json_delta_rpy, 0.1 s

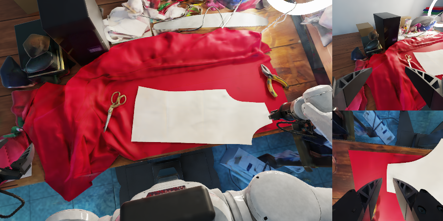R 225 -509 46, 7 0 -100, -11 99 -1, 26. L 256 421 276, 76 -29 -58, -36 -93 -1, 90. Camera 145 -14 869, 21 -4 -98, -19 -98 0

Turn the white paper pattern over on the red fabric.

{"right": {"position": {"x": 0.0, "y": 0.4, "z": -1.6}, "grip": 0.30}}
